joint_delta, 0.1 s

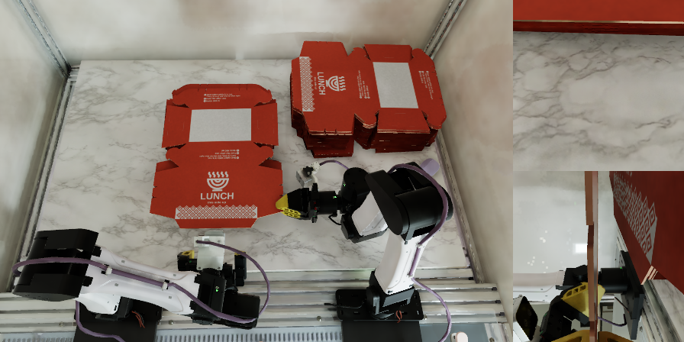R joints 17 108 18 80 -76 80, 217 -72 107, -4 100 -6, 1 -6 -100, 1. L joints -95 87 48 -58 -48 -100, 99 83 96, 74 0 -67, 0 -100 0, 93. Camera -136 0 967, 46 -1 -89, 0 -100 2

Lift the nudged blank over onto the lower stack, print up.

R503506501492494491499
